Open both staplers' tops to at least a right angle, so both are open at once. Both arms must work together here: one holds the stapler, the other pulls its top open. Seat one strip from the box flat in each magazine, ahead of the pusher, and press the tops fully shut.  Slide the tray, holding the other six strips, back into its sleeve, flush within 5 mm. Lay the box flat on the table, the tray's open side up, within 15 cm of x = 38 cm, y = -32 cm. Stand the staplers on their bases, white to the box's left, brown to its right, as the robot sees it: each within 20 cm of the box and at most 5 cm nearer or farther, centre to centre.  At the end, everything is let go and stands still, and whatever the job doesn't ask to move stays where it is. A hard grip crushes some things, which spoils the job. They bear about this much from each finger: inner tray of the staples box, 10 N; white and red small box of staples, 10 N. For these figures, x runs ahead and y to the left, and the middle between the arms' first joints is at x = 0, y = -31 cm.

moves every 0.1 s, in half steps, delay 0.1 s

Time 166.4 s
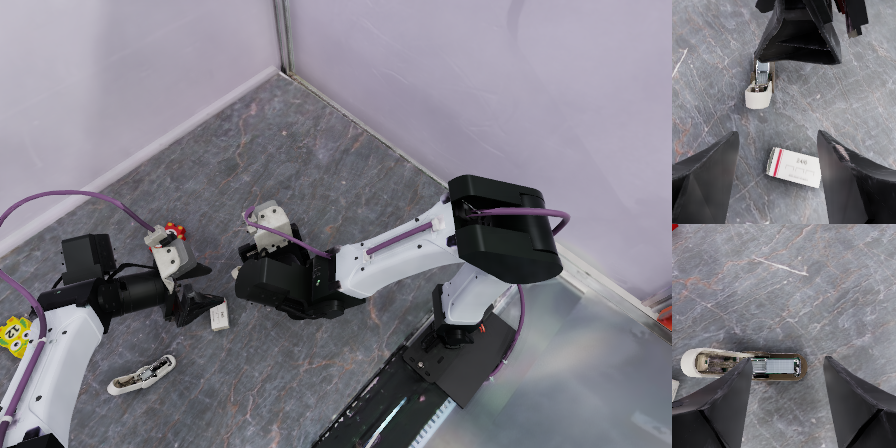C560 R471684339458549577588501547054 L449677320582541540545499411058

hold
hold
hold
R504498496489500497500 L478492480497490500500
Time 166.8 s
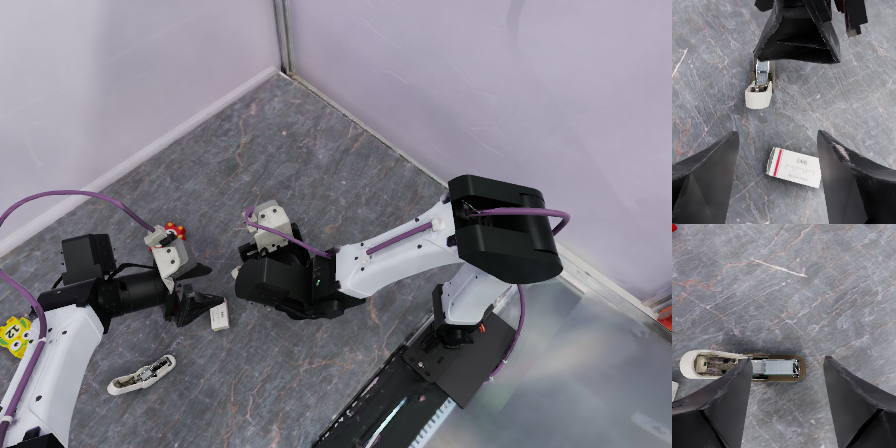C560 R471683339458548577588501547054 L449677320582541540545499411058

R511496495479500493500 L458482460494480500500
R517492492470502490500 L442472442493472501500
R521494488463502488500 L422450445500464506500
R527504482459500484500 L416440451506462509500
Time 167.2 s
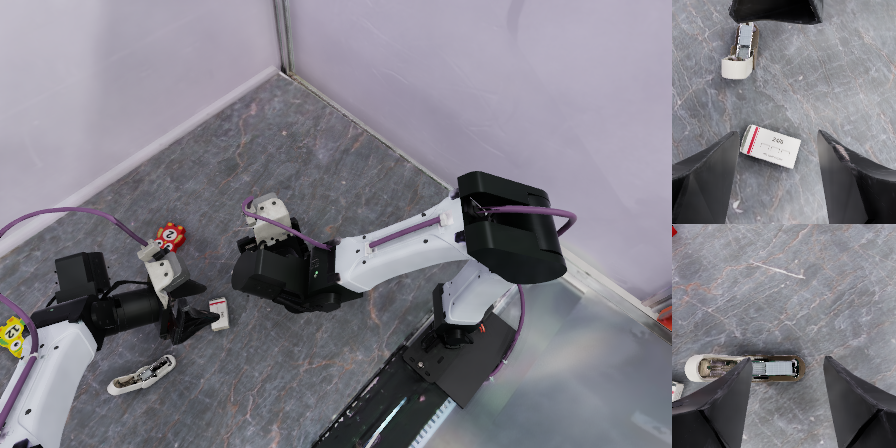C560 R471680340460552575589503545054 L446680312580543543551490415058

R533516479458500480500 L422450451504464510500
R537520478457500478500 L422464448500464508500
R537518475455500479500 L420474446498464507500
R537516472455500479500 L420478444497462506500
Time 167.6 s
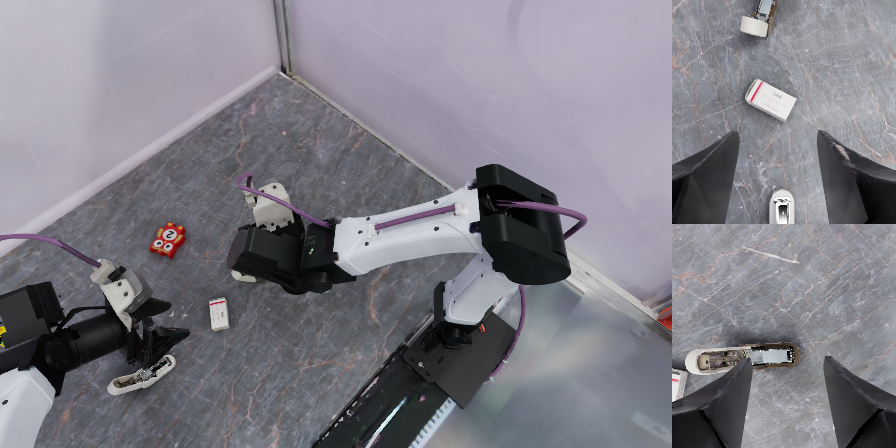C560 R473679340465565568590505542054 L435674303570545555565491425058

R536514471454500481500 L419482442497462508500
R536514471454500481500 L419482442497462508500
R536516471454502481500 L420484444497464508500
R537518469452502479500 L420490441497464508500
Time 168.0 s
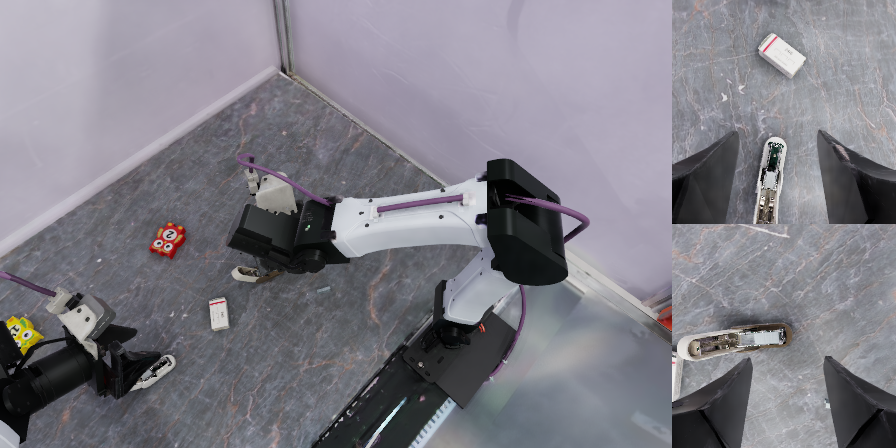C560 R476679339470576557592506540054 L425673293559548565578489438058

R537522467452502479500 L420496438496464507500
R536524465451500478500 L425498437496464507500
R537528464451500478500 L423502435494464506500
R537526464451502478500 L426506435493466507500
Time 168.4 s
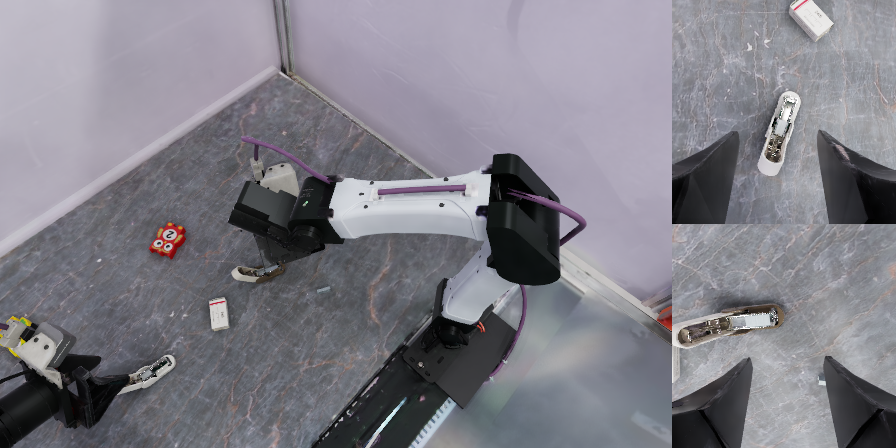C560 R479678338475586545593508536054 L414673283546551573587488453058

R537524464451502478500 L426508435493468507500
R536524462449502477500 L429514432493470507500
R537522461448500478500 L430518431494474506500
R537522461451500478500 L437518438496478507500
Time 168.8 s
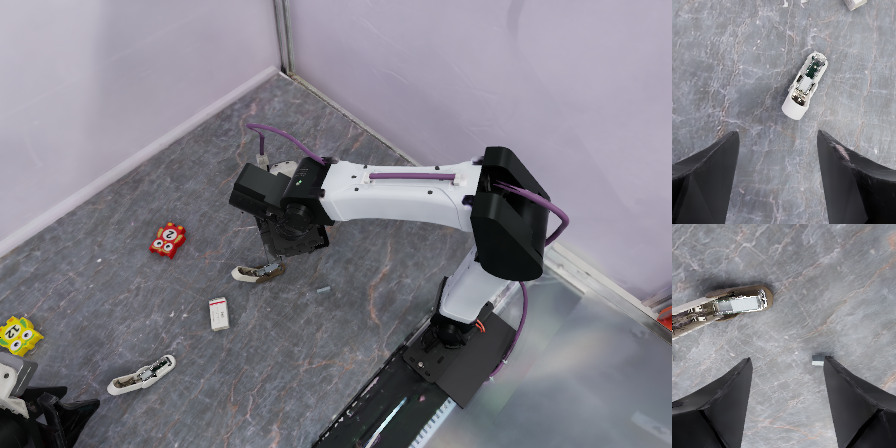C560 R482680337482594530595508532054 L403676273533554577594487469058

R542522460445500478500 L458510460498488507500
R543524458441500476500 L479504478498496507500
R546526455437500475500 L494500491500500506500
R549530453434500475500 L494500494
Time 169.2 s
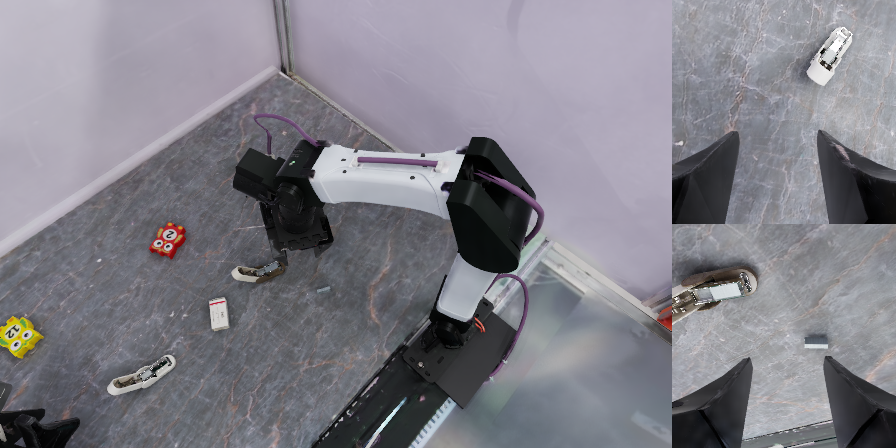C560 R486682336490599513596506527054 L397677268527556578596487475058

R550532446435500476500 L494500494
R548532446438500479500 L494500494
R543526447445500484500 L494500494
R533524454455500488500 L493498496
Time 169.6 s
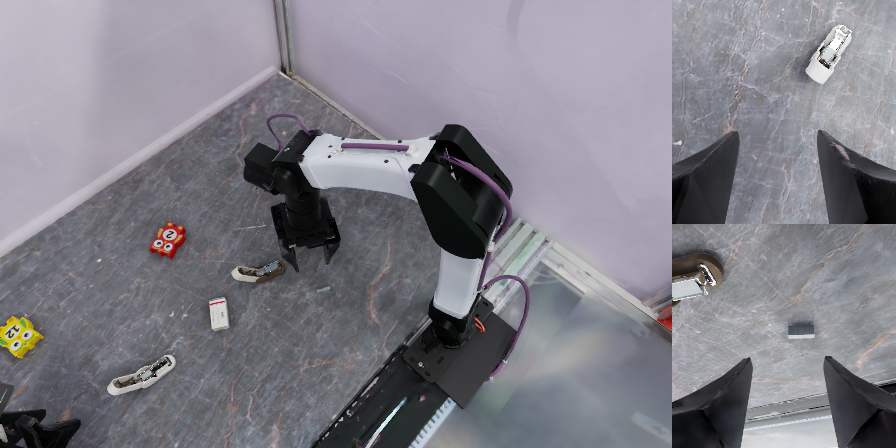C560 R491688334499600492597503523054 L397678267528556578596487475058

R528522457465498490500 L493496498
R525522459469498491500 L494494500
R525524459472498491500 L497494500
R523526464475500491500 L499496501
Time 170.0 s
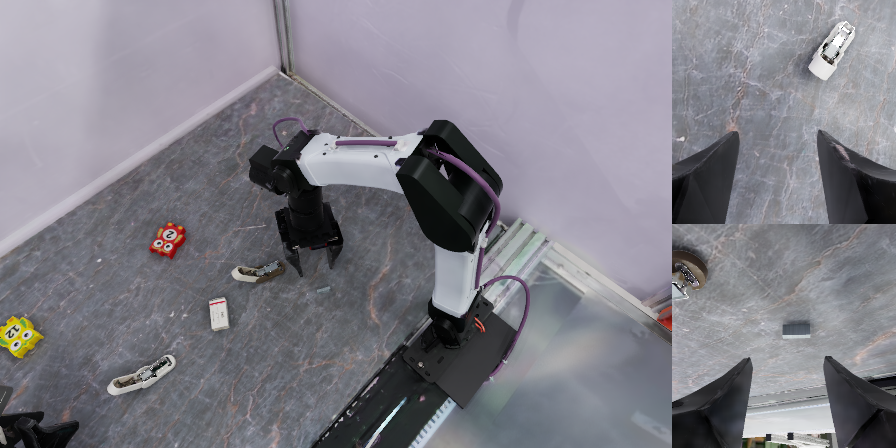C560 R492690332501599484597503523054 L397678267527556578596488476058

R520526466476500493500
R517524469477500494500
R516518471477500494500
R516512471480502494500
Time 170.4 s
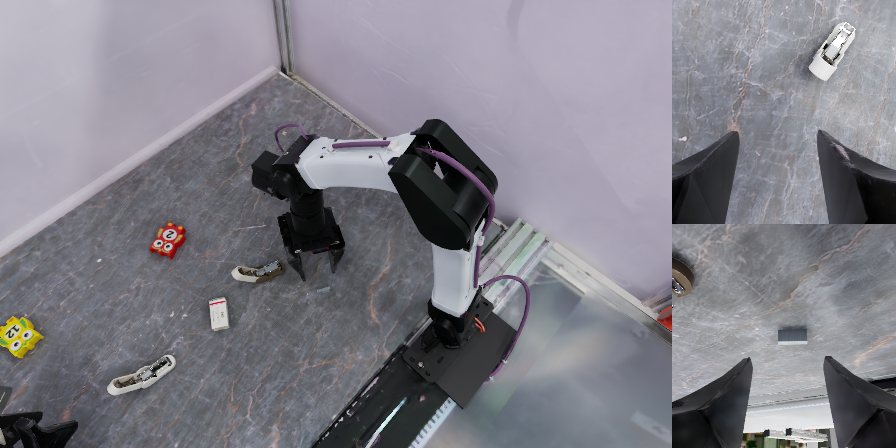C560 R493693331503598481597502524054 L396677267526556578596489476058

R516508471480502494500
R516508471480502494500
R516506471480502494500
R517506469480502494500
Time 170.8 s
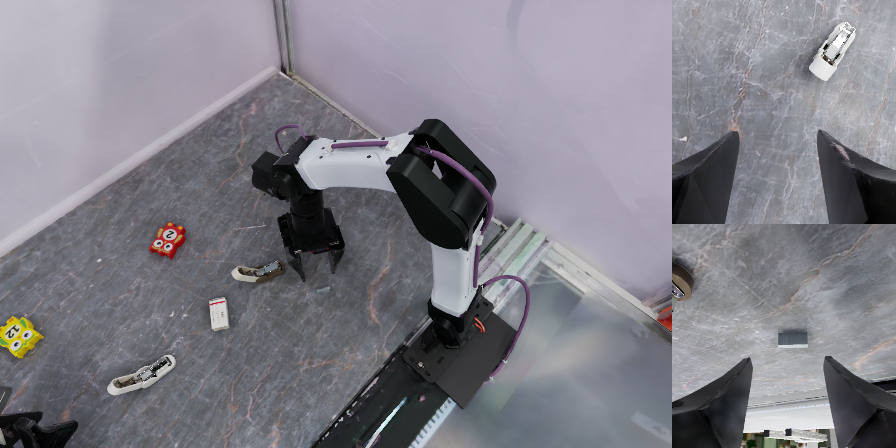C560 R493694331502598481597502523054 L396677267526556578596489476058

R516506473483500494500
R515502478486500494500
R510498485490500496500
R507496490494500497500
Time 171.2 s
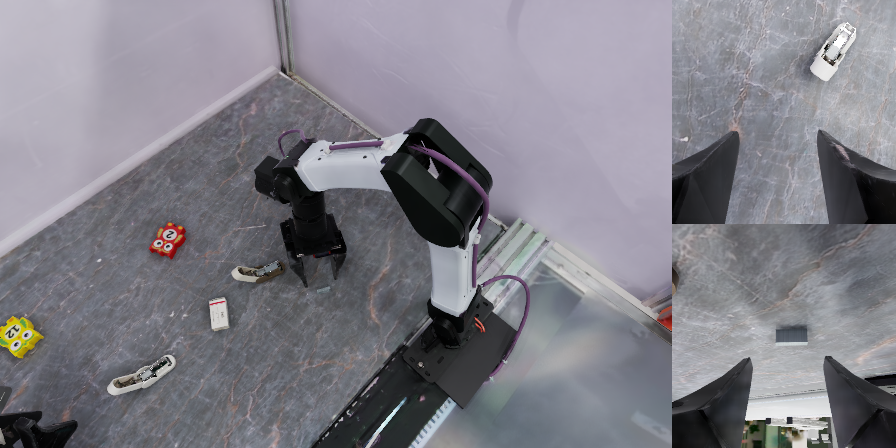C560 R494695329504597474597502523054 L396677267526556579596489476058

R506496494
R504498499
hold
hold
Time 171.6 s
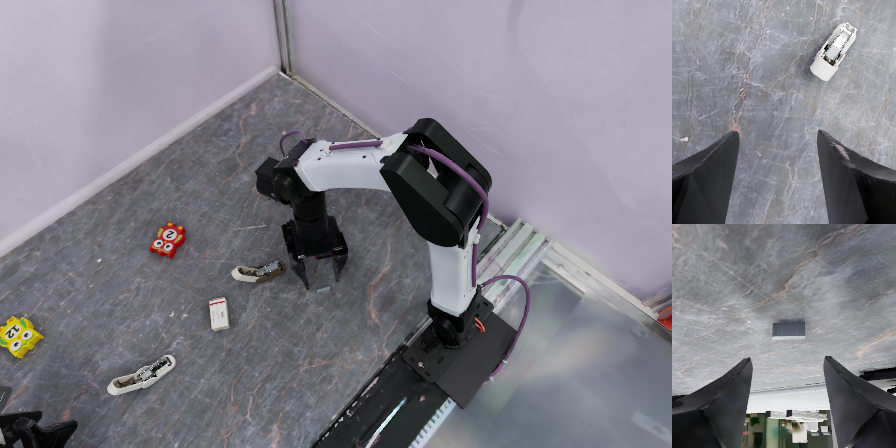C560 R495694327505596472597502523054 L396677267526556579596489476058

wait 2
R499512504501494501500
R499520504501490501500
R497524506503488500500
R493528507503490500500
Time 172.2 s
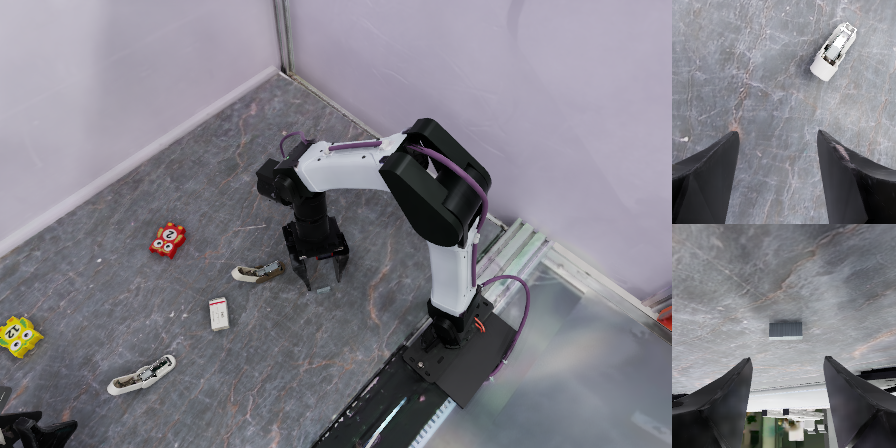C560 R496695327506596471597501525054 L396677267526556579596489476058

R490528507504492501500
R489526508504494504500
R489526508504496504500
R489526508504498504500
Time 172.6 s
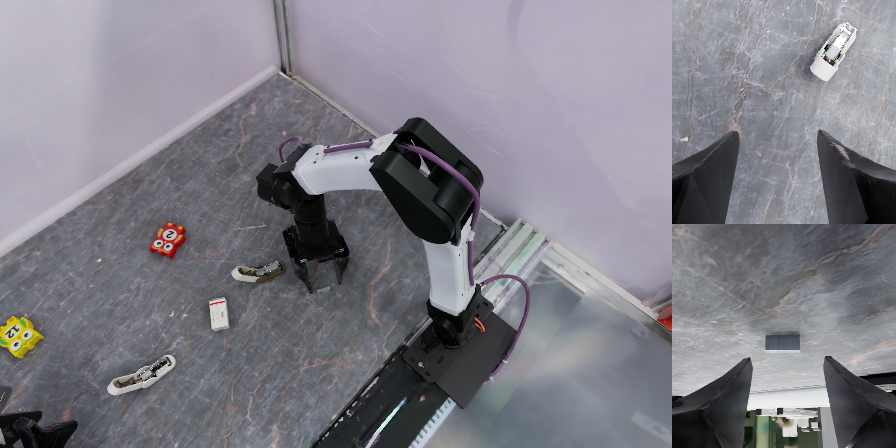C560 R497698327507595470596501527054 L396677267526556579596489476058

R487524507506498503500
R487520507506498503500
R489514508507498504500
R489510508507498504500
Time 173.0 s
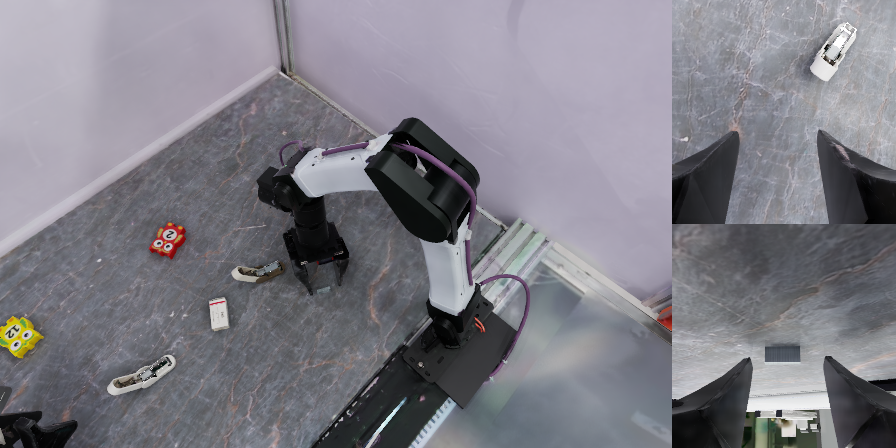C560 R497700327507595470596501527054 L396677267526556579596489476058

R490510507506498503500
R490508507506498503500
R489508508506498503500
R490506507
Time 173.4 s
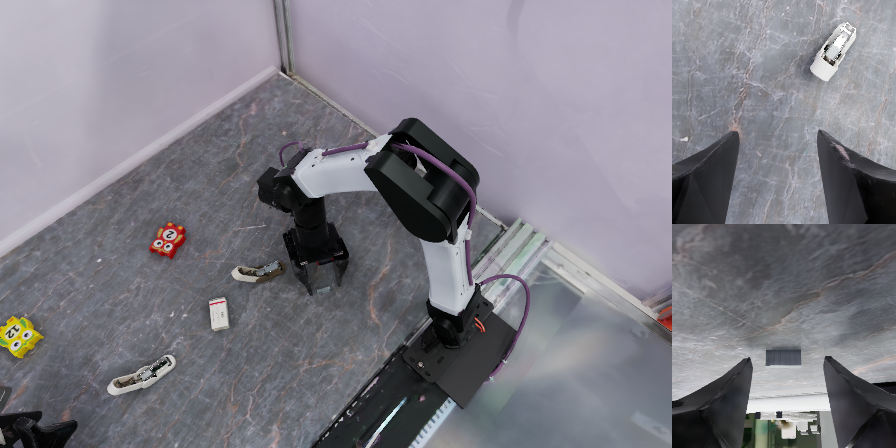C560 R496700327507595471596502527054 L396677267526556579596489476058

R493504507
R496504504
hold
hold
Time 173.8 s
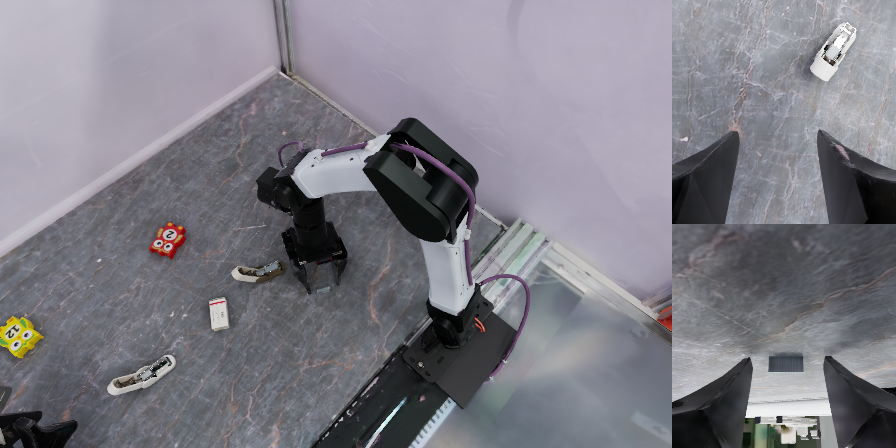C560 R496701328506596472596502527054 L396677267526556579596489476058

hold
hold
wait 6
R500498500499500501464
R500498500500500500464
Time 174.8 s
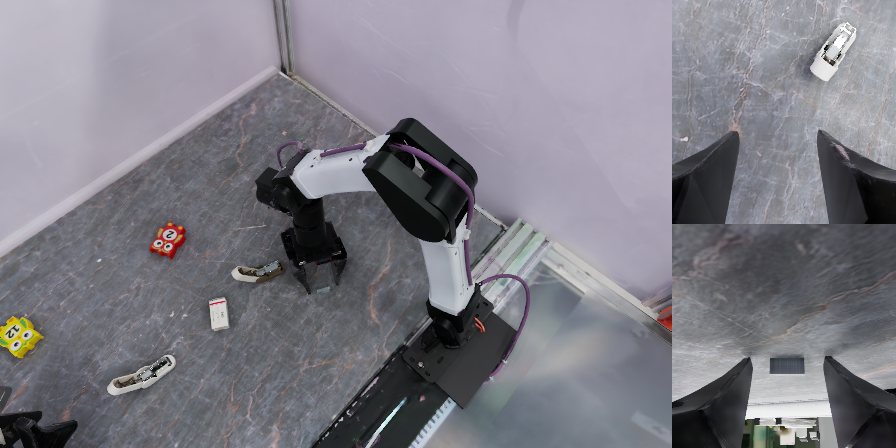C560 R495702328506596473596502528049 L396677267526556579596489476058

R500498500500500500474
R500498500500500500495
R500498500500500500495
R501498499500500500495
R500478500500500500505
R500458503
R486436494507498504500
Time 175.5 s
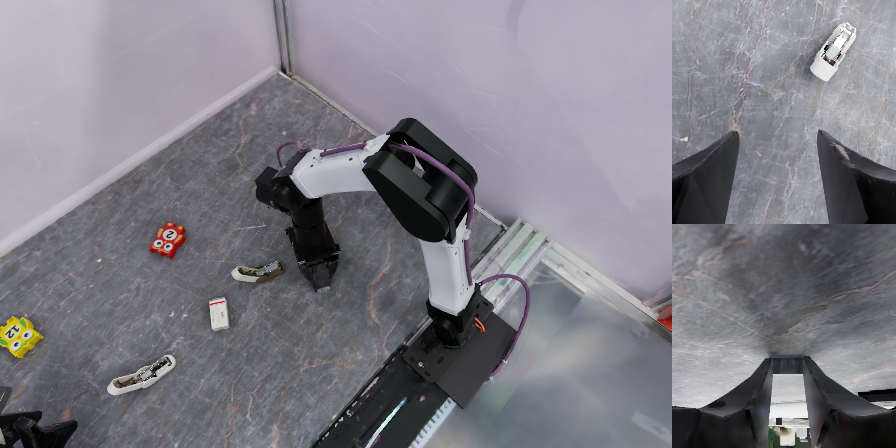C560 R495701329506596473596502528023 L396677267526556579596489476058

R475422485513496507500
R459422470524494513500
R445426461531494517500
R457448470528498515500
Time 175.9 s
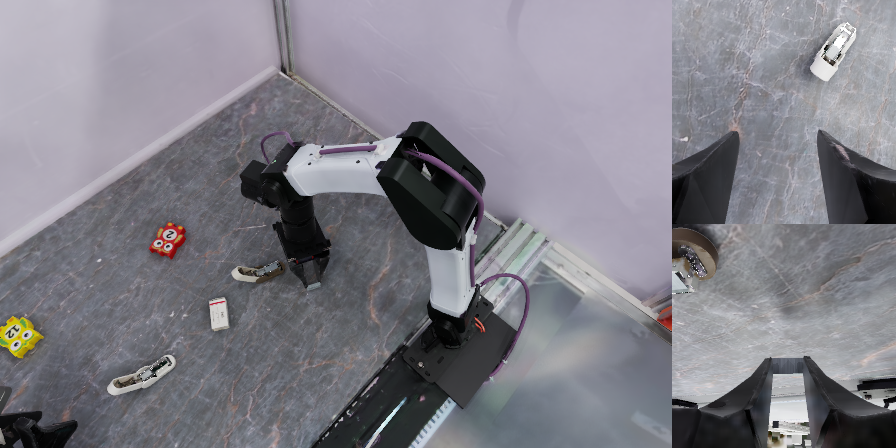C560 R489692326502598480594505533023 L396677267526556579596489476058

R452456474531500515500
R442460478535502519500
R449466488531504517500
R438460482535502525500
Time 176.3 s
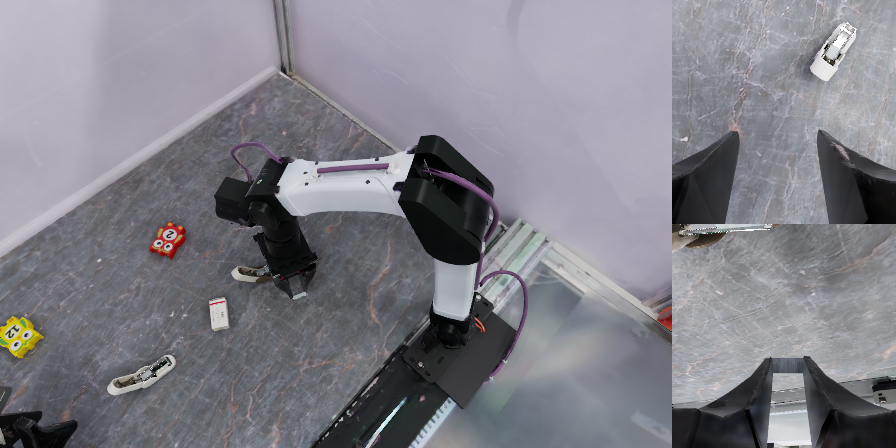C560 R483687320499600492592504539023 L396677267526556579596489476058

R428460483539502529500
R438466493534504526500
R427462487538502530500
R420460486540502533500
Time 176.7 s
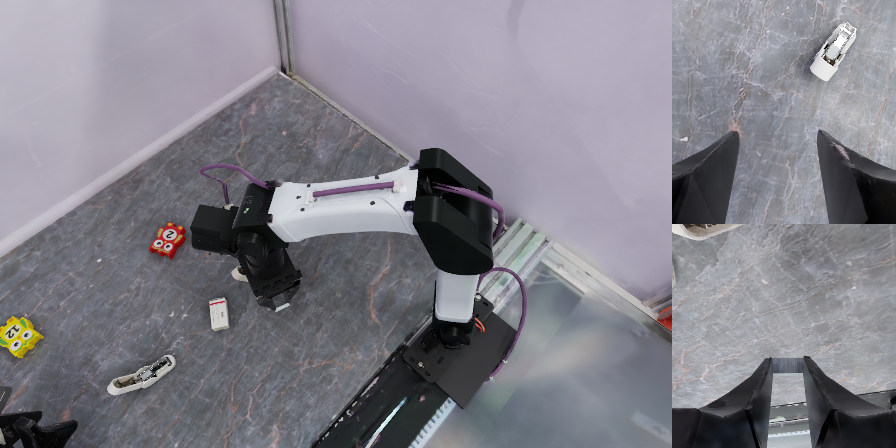C560 R476685314492600506589504545023 L396677267526556579596489476058

R432464496533504529500
R422464489536502532500
R418468487538502533500
R407472482545500535500
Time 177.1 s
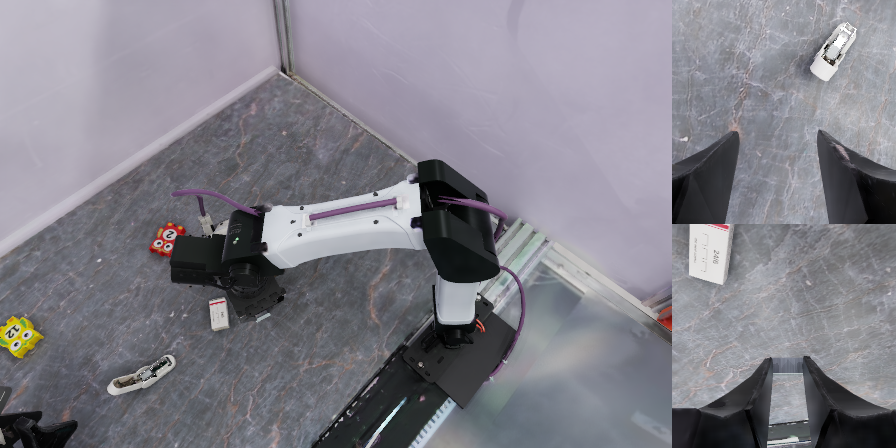C560 R467681310482596519587506550023 L396677267526556579596489476058

R399476473549498536500
R397484471549498536500
R397486480550500538500
R396484481550502540500
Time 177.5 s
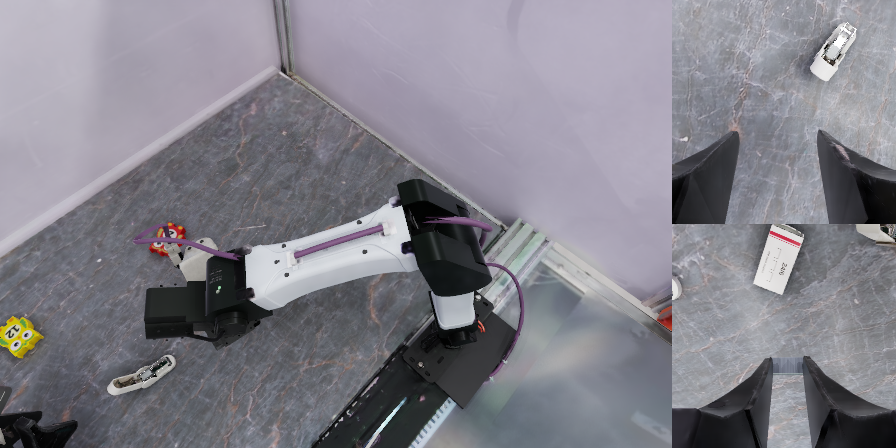C560 R456680302469588536582505557023 L396677267526556579596489476058

R393482481549502542500
R391486477549500542500
R391488477546500542500
R413486487538502536500
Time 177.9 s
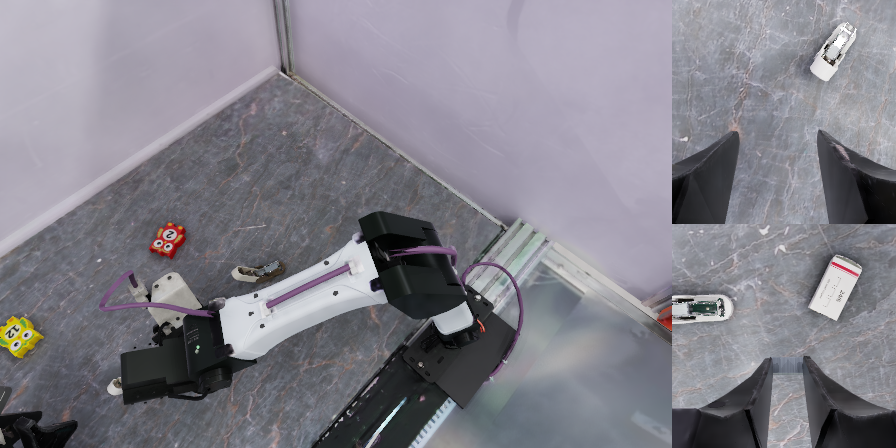C560 R443682296456574551578503563023 L396677267526556579596489476058

R420488489535502533500
R427484493529502530500
R427486490528502529500
R435488488525500526500
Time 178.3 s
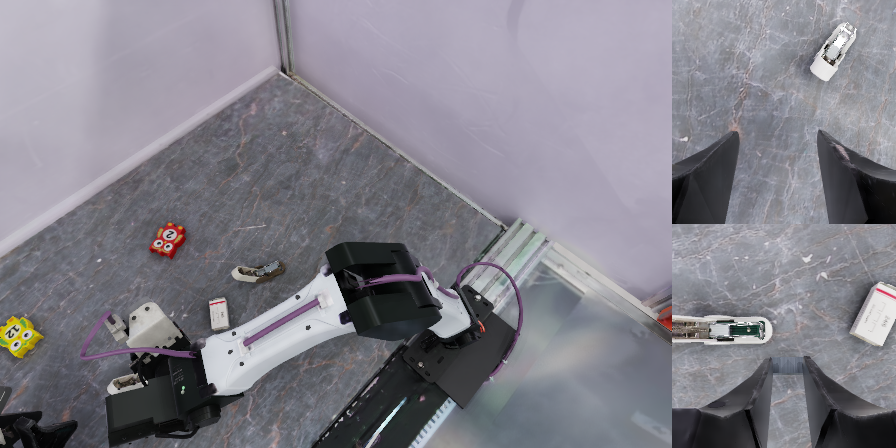C560 R433684292448562559576502565023 L396677267526556579596489476058

R448488492522500523500
R459490498518502519500
R467490504514504517500
R472492505510504516500
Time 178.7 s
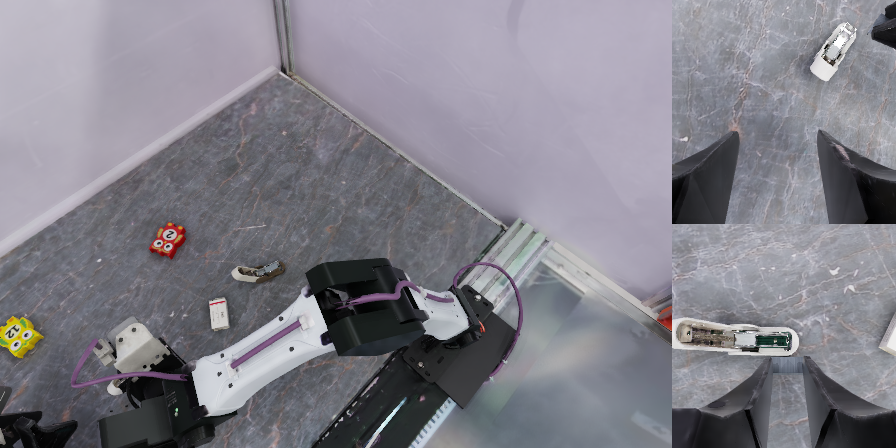C560 R428687289444555562574500567023 L396677267526556579596489476058

R477496505508504514500
R479498504508504514500
R482502504510504513500
R484504504508504511500
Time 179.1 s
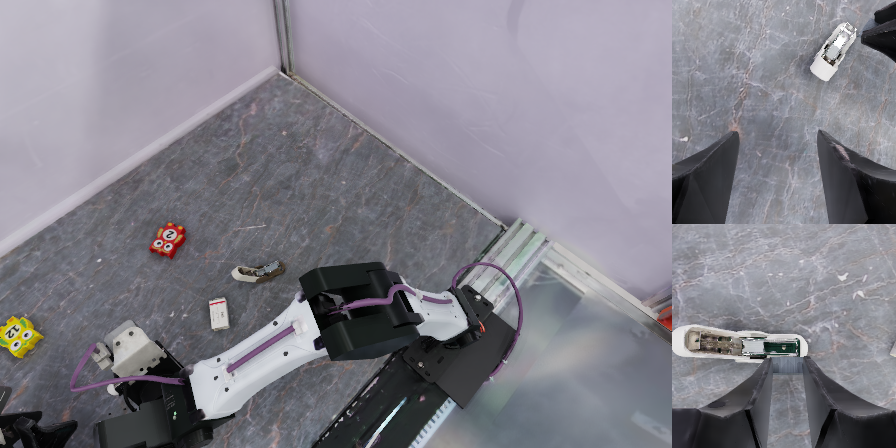C560 R425688289443553563574501567023 L396677267526556579596489476058

R487500504507504510500
R490494507507504510500
R491492508508504509500
R491490508508504509500
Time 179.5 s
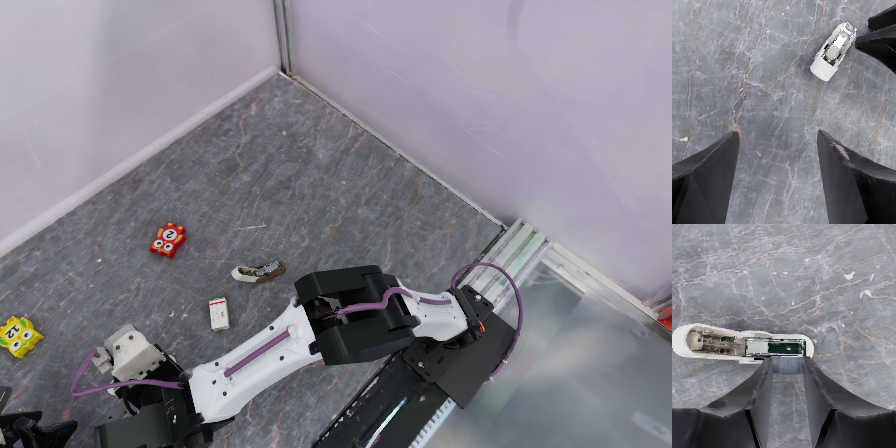C560 R425689289442552563574502567023 L396677267526556579596489476058

R494492508507504507500
R494492508507504507500
R494492506504504507500
R497496506504502504500
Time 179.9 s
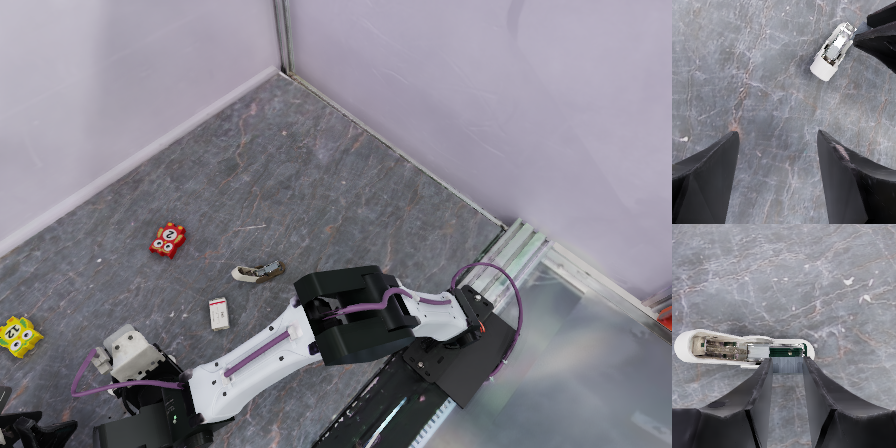C560 R424688289442549564575502566023 L396677267526556579596489476058

hold
R501504501
R504506501
R503506500
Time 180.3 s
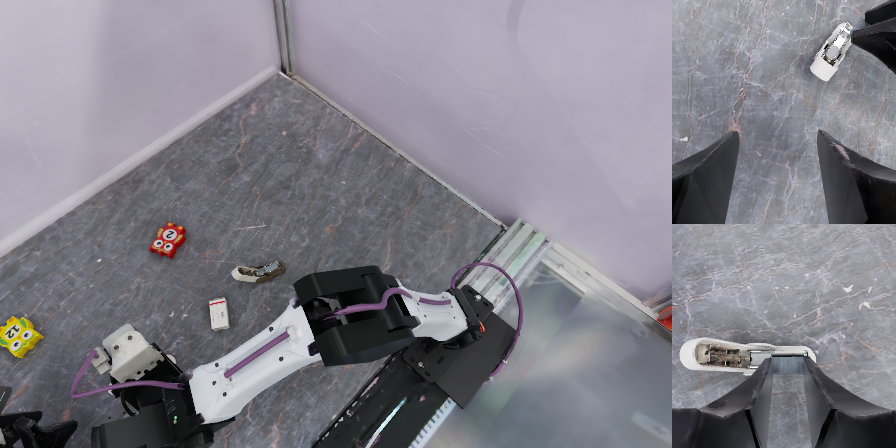C560 R423687290441547566575503566023 L396677267526556579596489476058

R503504500
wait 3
R499510501
R497516503
R497518503
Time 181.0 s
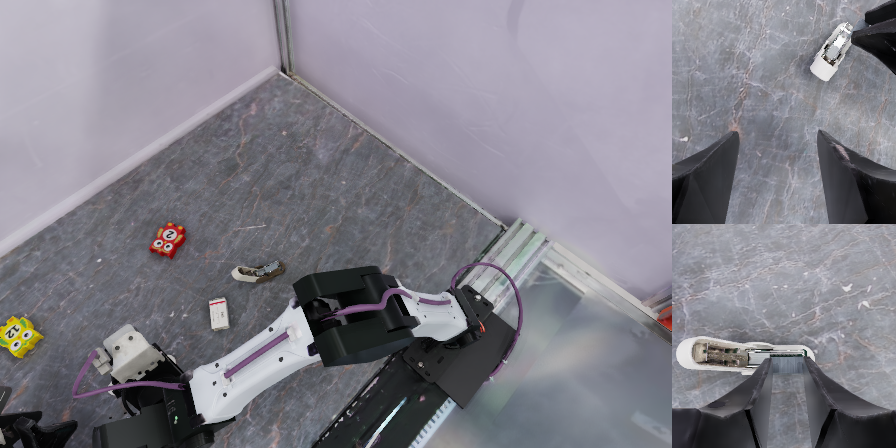C560 R423688290441547566575502566023 L396677267526556579596489476058

R496520504
R494518506
R491512506
R493512504
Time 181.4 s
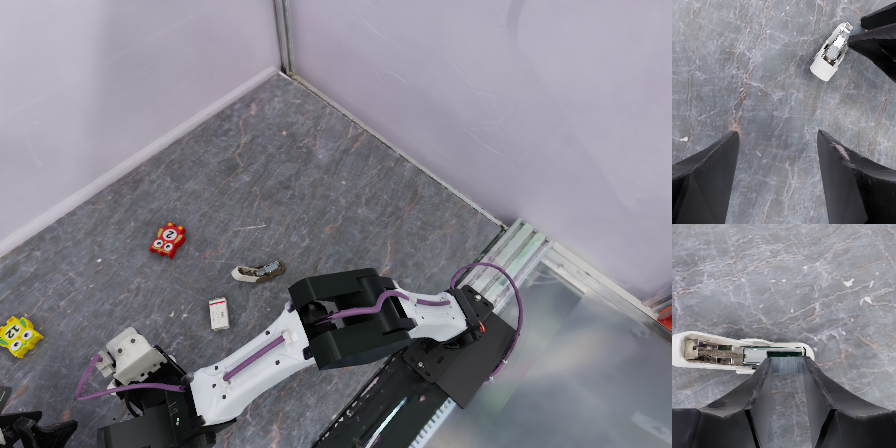C560 R424691290442547566575501566023 L396677267526556579596489476058

R491512503
R493510501
R493506501
R496504501
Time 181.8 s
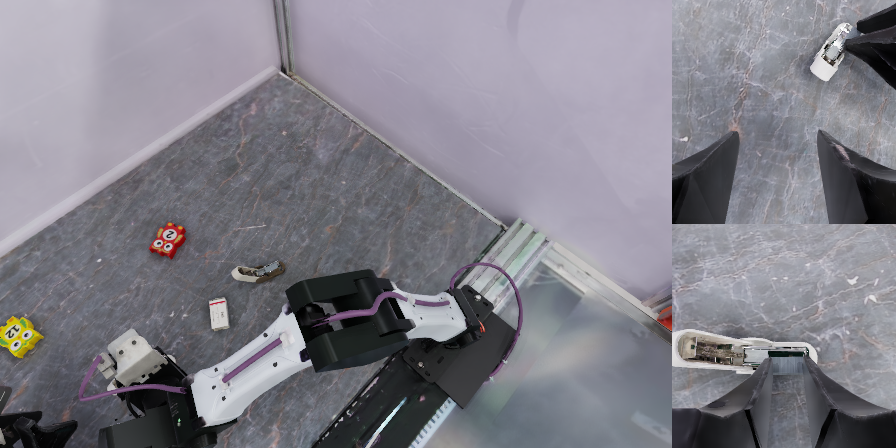C560 R423692290441547566575501566023 L396677267526556579596489476058

R496504501
R496504501
R497504503
R499504501
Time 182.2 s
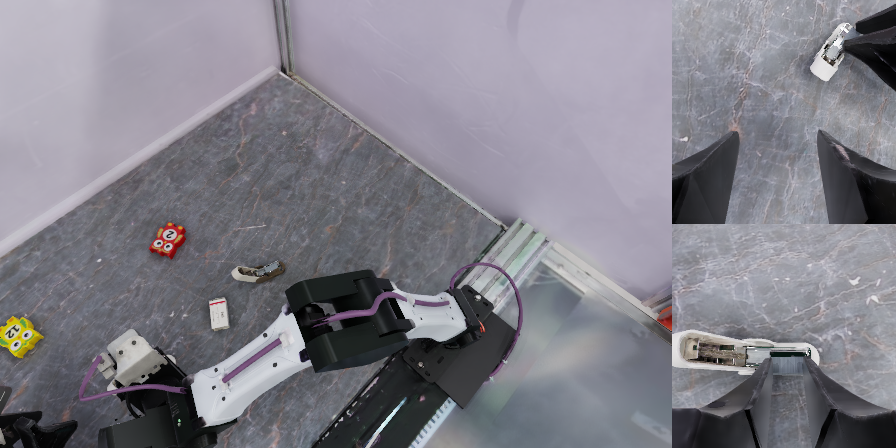C560 R423692290441547566575502566023 L396677267526556579596489476058

R499504501
R499504501
hold
hold
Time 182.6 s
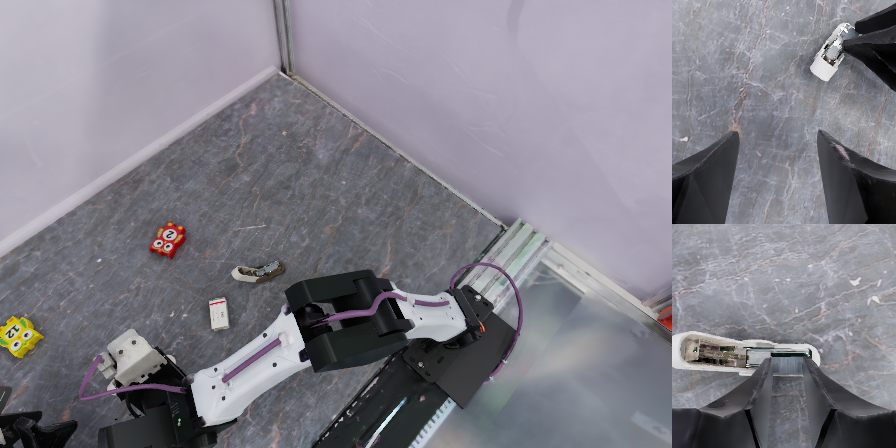C560 R423692290441547566575502566023 L396677267526556579596489476058

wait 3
R501502501
R501504504
R498504507
R498504507500502500500
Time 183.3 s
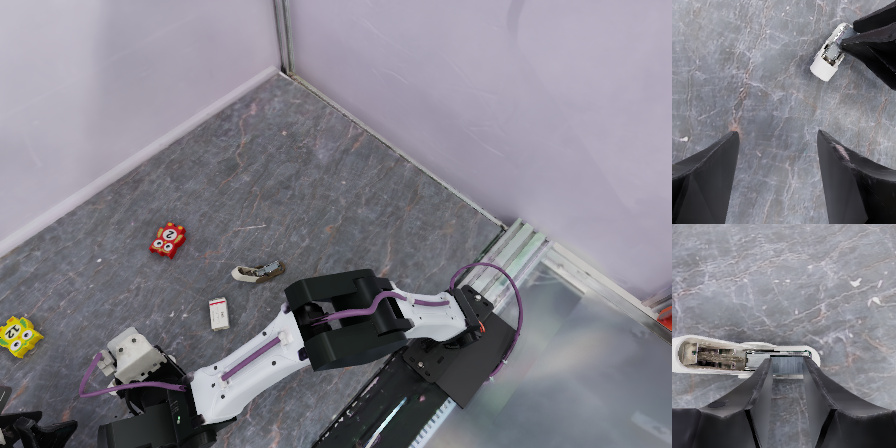C560 R422693290441547565575502566023 L396677267526556579596489476058

R497502508
R497502508
R498502507
R499500504
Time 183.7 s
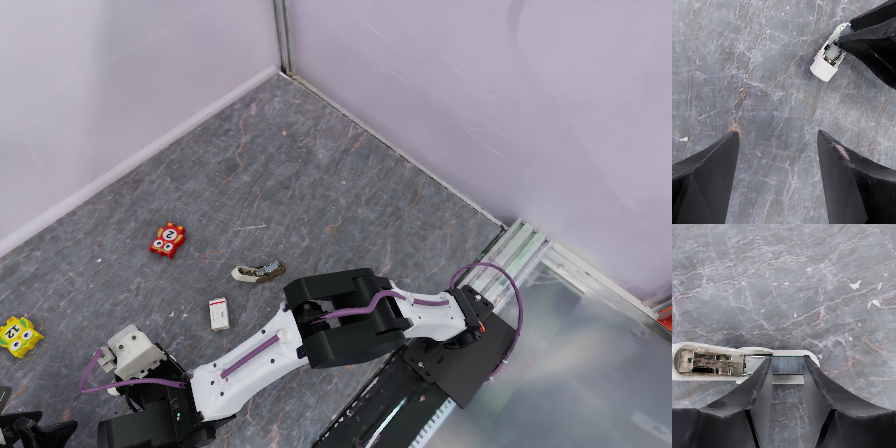C560 R422693291441548566575502566023 L396677267526556579596489476058

R499494501
R499494501
R499494501
R499494501
R499494501
R499494501
R499494501
R499494501
R499494501
R499494501
R499494501
R499494501501500501514
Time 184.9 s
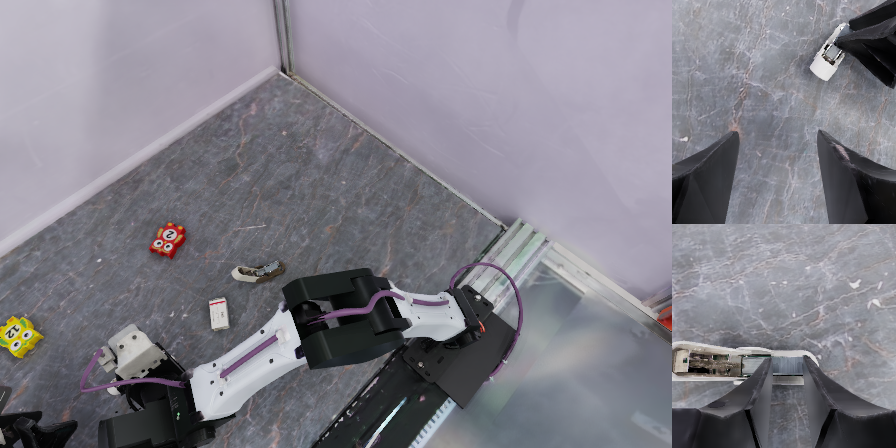C560 R422694292441548566575502566023 L396677267526556579596489476058

R499496501501500501508
R499496501500500500505
R499496501
R499496501
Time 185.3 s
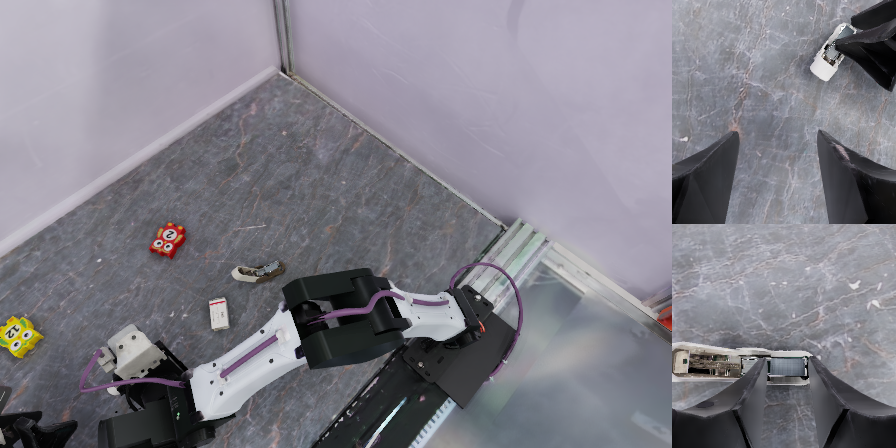C560 R422694292441548566575502566031 L396677267526556579596489476058

hold
hold
R500488497
R500480497
R501468499500500500508
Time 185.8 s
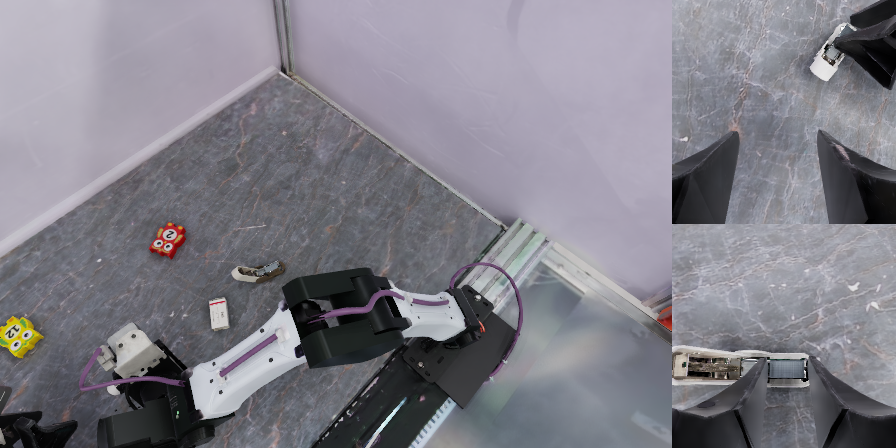C560 R422693292442548566575502566031 L396677267526556579596489476058

R504456499500500500508
R506440500500500500522
R507426502500500503517
R507430502499500504512
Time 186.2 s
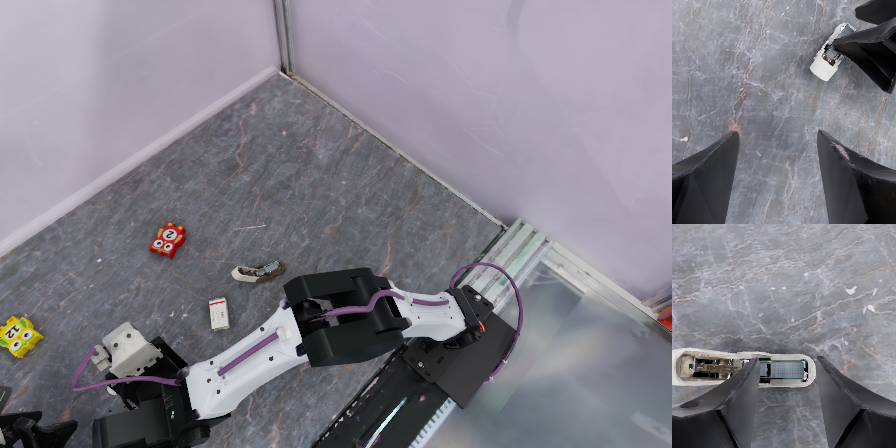C560 R422691292443548566575500566048 L396677267526556579596489476058

R506440500497500506500
R506454500
R506468500
R506472500
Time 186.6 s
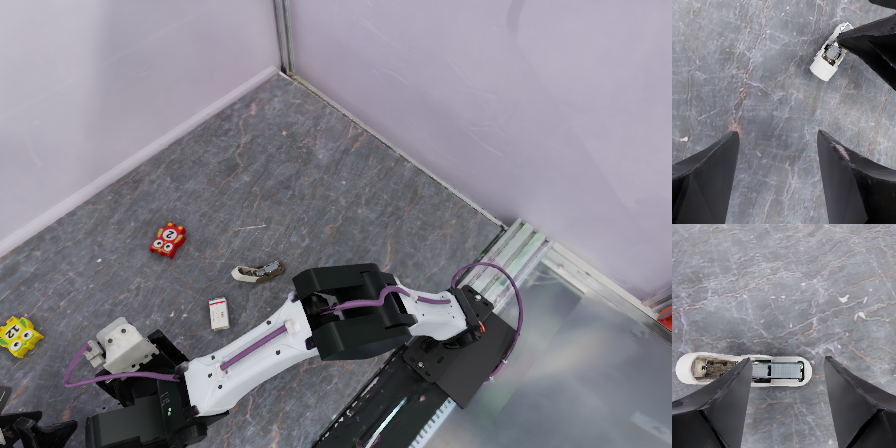C560 R422686292442548566575500566054 L396677267526556579596489476058

R503472500
R501474499
R501480499
R501492499
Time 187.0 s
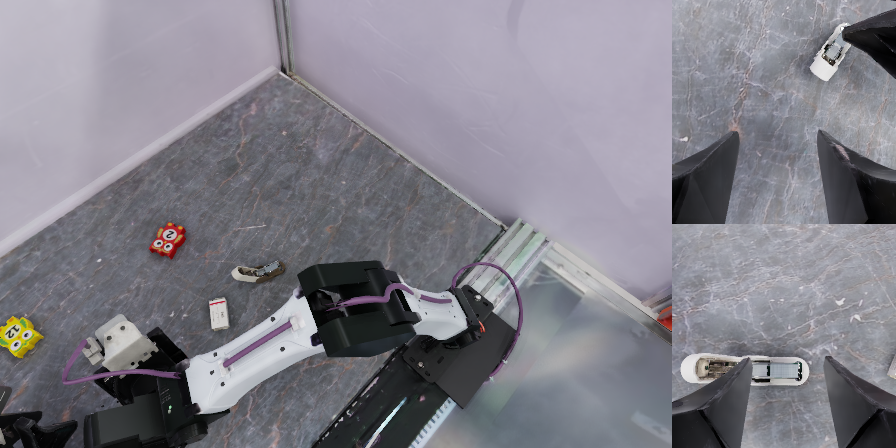C560 R422683292442548566575501566054 L396677267526556579596489476058

hold
R501508499
R501508499
R501508499
R501508499
R500508500
R501508499
R501508499
R500508497
R504504501501484501500 L506498503500514503482
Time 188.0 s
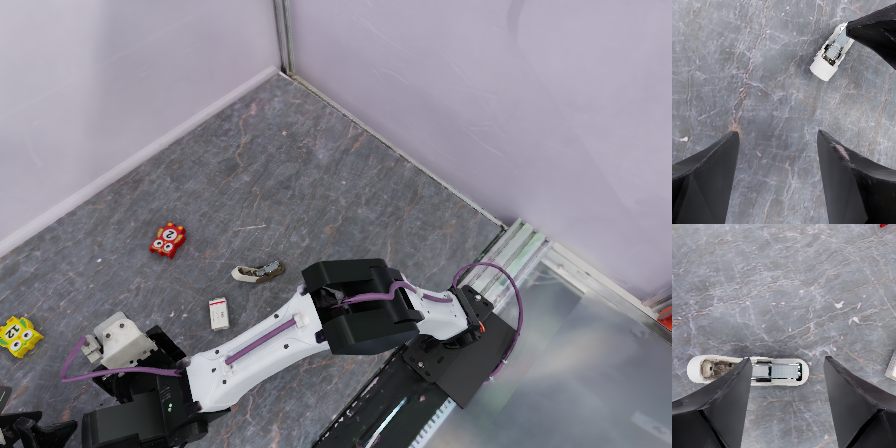C560 R422682292441547566575502566054 L396677267526556579596489476058

R507500504501468504500 L510496507501528504482
R510494507503454509500 L514494509503542506471
R491462503500444517500 L521494507504550504483
R472442497497440525500 L532494505504554504473
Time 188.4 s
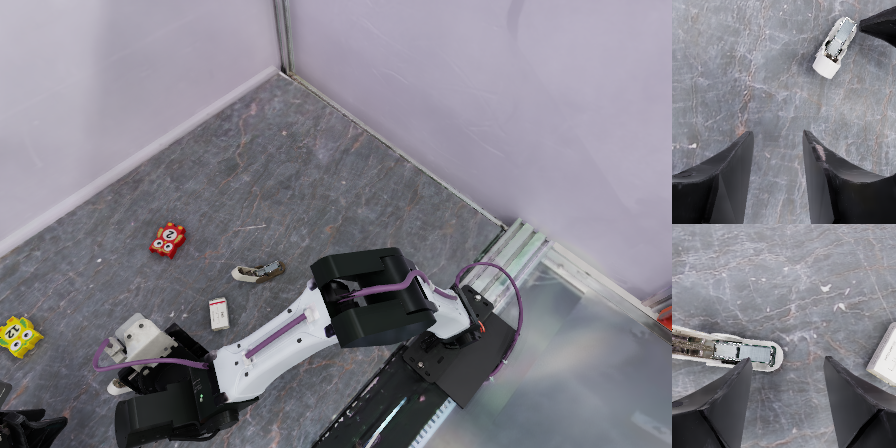C560 R429688295437550559567497574054 L395677268532558575594492466030

R469442491497438528500 L537496503506556503484
R472450488498436527500 L540496503506556503480
R476460487500434525500 L540498501506556500491
R479460487500432525500 L545508504506554500500
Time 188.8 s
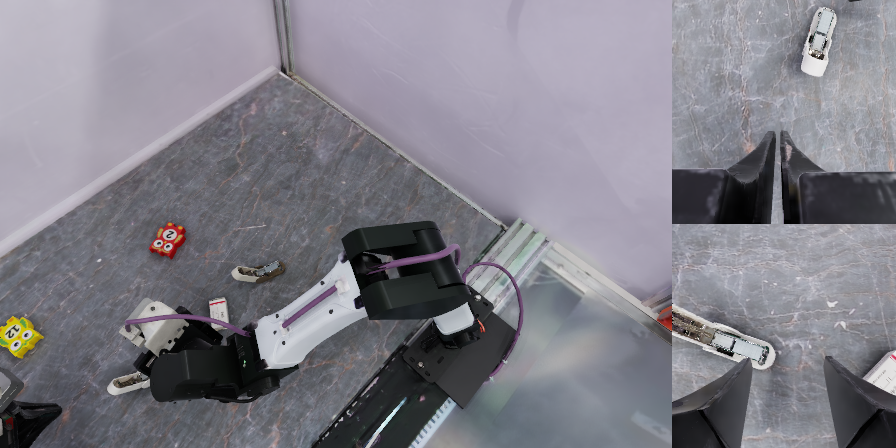C560 R430686297422548540547502588054 L396677271548559565582496443002

R480458486501432527500 L551514506504554499500
R482456484501432527500 L554528509503540497500
R482454481502430528500 L549538511501528499500
R485456481502430528505 L535530502500514497500
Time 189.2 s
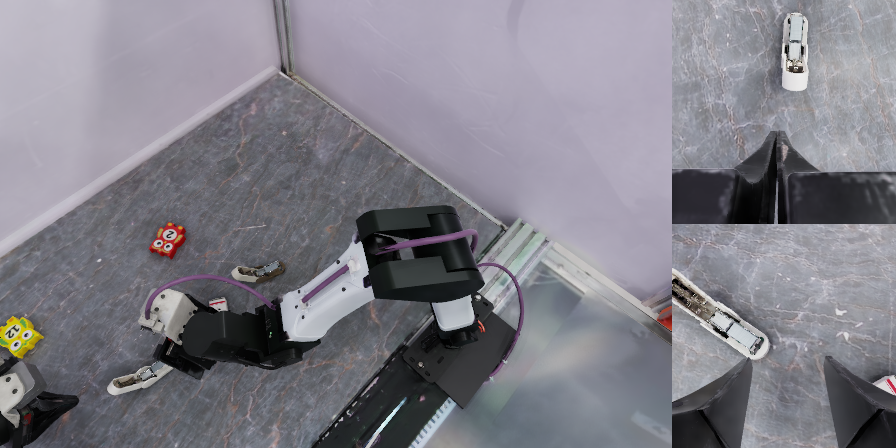C560 R431687298413546517522505597054 L401680274561558554567499426000

R489460480502430528505 L523520495499506499500
R492462480502428528500 L510512493
R493464476504428530500 L509510492
R495466477504426530500 L509508492
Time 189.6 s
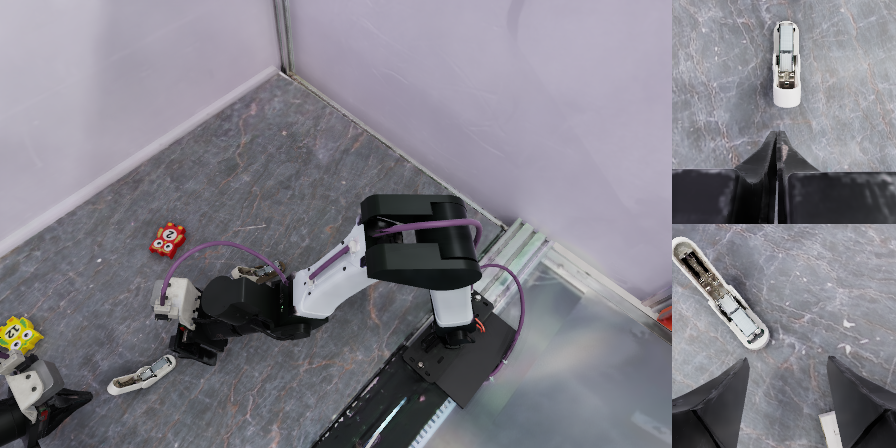C560 R432688300410543493496508600059 L404683276563558552564500423000

R498476475504426530500 L510508490
R502490476504426527500 L509506492
R506508475505426523500 L504504493
R506520475505426523500 L503500494
